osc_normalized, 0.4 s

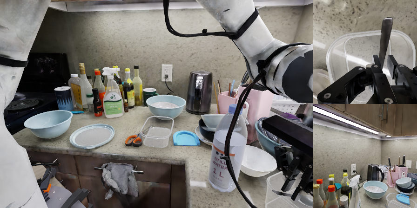R 406 -450 73, -3 9 -100, 60 80 5, 18. Camera -10 -354 400, 76 54 -36, 58 -81 0

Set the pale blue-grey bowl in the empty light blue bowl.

[0.003, -0.002, 0.134, 0.000, 0.000, 0.000, 0.45]
